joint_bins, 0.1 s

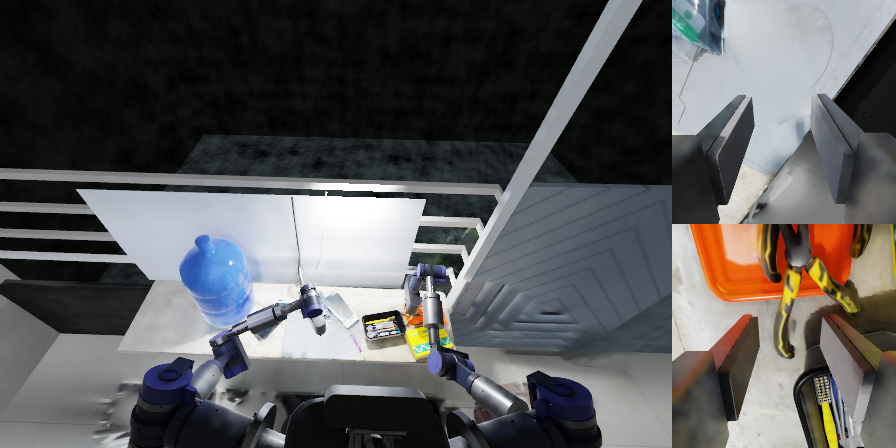R joints 138 -97 -58 -57 -26 98 86, 589 -278 80, 0 0 -100, -100 3 0, 33. L joints 44 81 -38 -89 -42 105 -14, 445 152 154, 3 -4 -100, -84 -54 0, 30. Camera -116 64 1354, 70 1 -71, 3 -100 1

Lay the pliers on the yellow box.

126 130 125 128 132 126 129 93 130 122 125 122 125 133 131 85
